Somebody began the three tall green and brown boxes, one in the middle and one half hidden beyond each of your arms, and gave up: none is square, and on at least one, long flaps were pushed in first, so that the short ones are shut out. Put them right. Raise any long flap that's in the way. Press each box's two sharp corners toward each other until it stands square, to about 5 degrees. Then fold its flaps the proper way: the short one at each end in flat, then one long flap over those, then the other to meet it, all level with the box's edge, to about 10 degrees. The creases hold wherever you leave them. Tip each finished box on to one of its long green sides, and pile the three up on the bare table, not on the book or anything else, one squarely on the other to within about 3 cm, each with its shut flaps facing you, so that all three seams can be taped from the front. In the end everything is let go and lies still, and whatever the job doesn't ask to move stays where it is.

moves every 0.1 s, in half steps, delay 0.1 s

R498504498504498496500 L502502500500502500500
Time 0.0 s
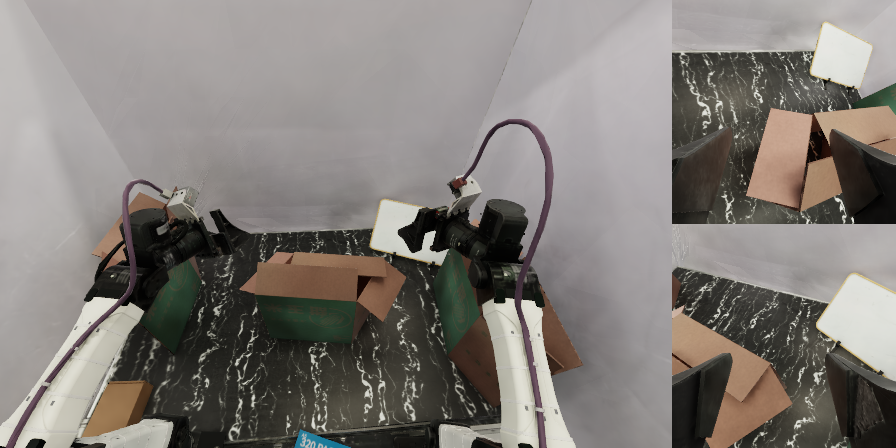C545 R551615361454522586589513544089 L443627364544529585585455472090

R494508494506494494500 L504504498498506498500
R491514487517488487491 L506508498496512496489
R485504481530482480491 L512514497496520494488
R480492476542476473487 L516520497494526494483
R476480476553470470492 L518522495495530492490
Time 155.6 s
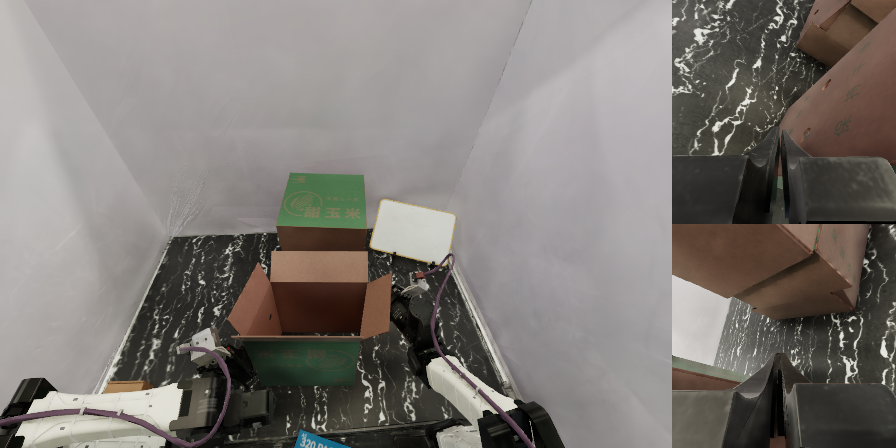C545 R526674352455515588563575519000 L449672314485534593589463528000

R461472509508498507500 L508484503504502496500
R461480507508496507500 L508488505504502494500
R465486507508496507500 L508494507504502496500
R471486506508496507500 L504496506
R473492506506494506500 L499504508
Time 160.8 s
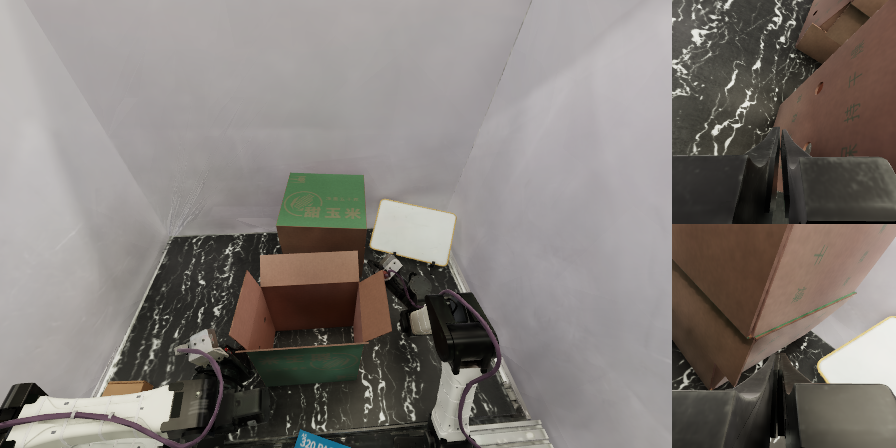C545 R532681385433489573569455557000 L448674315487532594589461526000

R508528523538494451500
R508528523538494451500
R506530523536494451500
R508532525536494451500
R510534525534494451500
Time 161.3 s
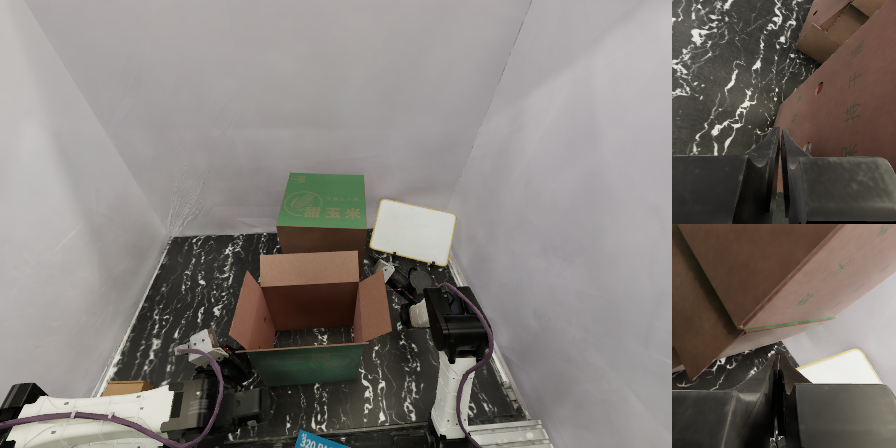C545 R533680391427488567551425543000 L448674315487532594589461526000

R510540525532494450500
R510548523528494450500
R508550523528494450500
R506550523526494450500
R506552523526494452500
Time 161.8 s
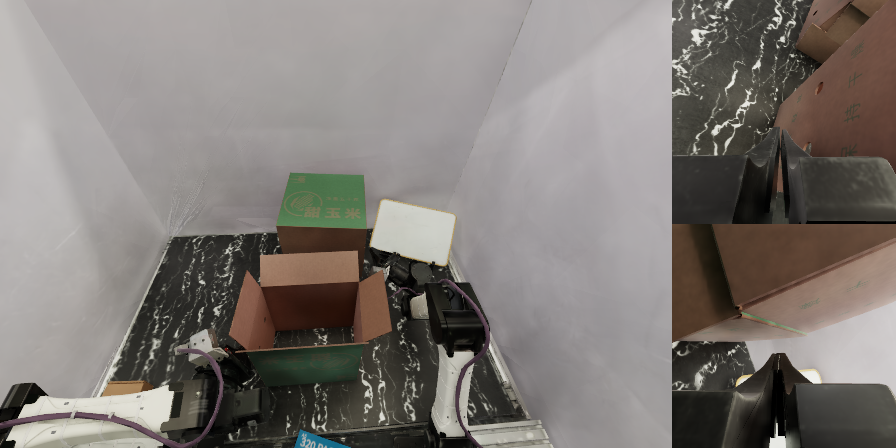C545 R534680396422492561526406521000 L448674315487532594589461526000

R502554520524496454500
R500554520521496458500
R489556515511496465500
R475554510504498472500
R465552505497498482500
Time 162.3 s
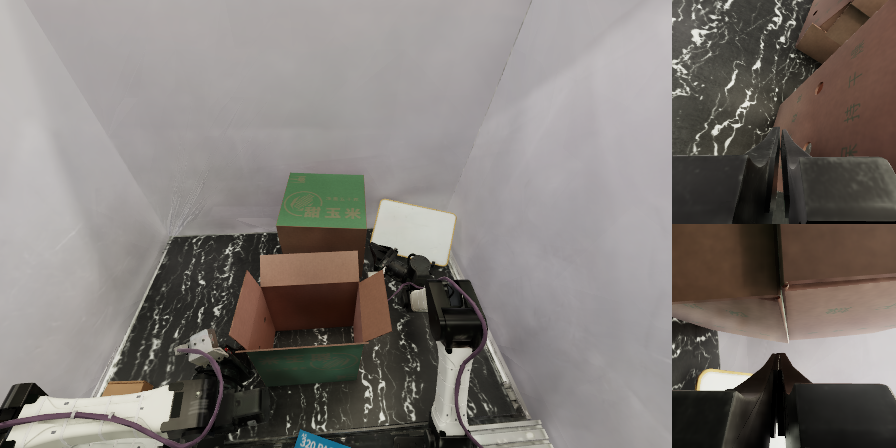C545 R534680401419498559504400502000 L448674315487532594589461526000

R458552501491500489500
R452550500489500493500
R458548503486502495500
R475546506486504497500
R479548506484504497500
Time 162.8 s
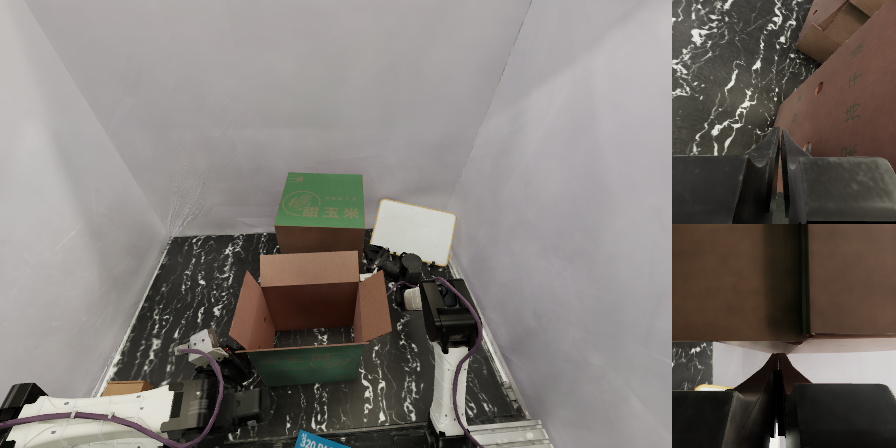C545 R527680400417499556500400499000 L448674315487532594589461526000

R480550504484506497500
R478550504484506497500
R474548504484504497500
R474550502484504497500
R478550502484504497500
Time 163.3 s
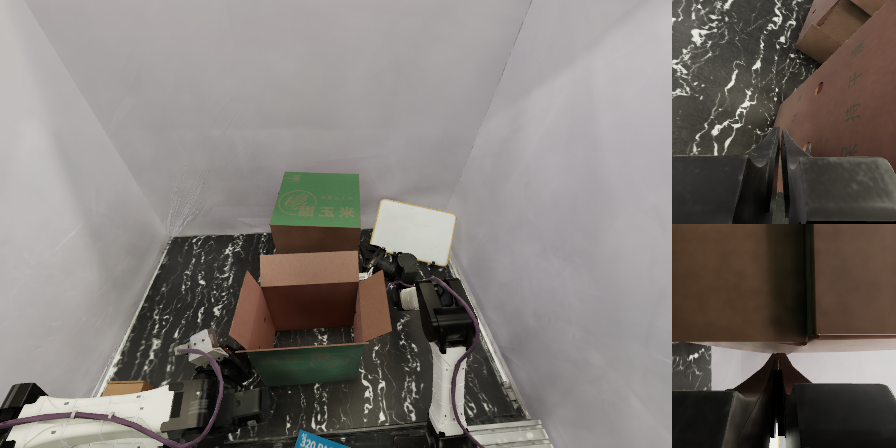C545 R524680401418499557501400499000 L448674315487532594589461526000

R484550503484504497500
R486552501484504497500
R490552501484502497500
R490552501484504497500
R492550501484502495500
